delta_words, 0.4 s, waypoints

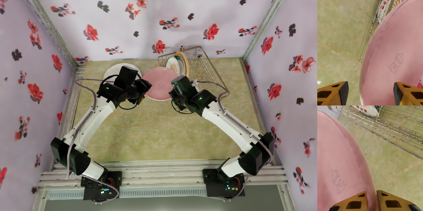R 62 741 449, -28 75 60, 52 64 -57, 6. L -71 721 454, 45 76 47, 57 -65 51, 49. Camera 982, -1 88 47, 100 2 0

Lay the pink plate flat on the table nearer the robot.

R tipaway 0 close 6 L right 6 down 19 away 1 tipnear 3 open 1
